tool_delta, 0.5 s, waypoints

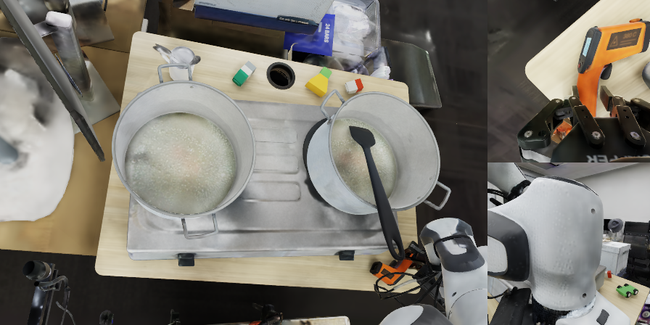R 709 954 -1, -4 100 4, -75 -6 66, 39. Camera 983, 23 94 26, 97 -23 0

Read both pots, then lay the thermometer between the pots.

R503502475500501500461
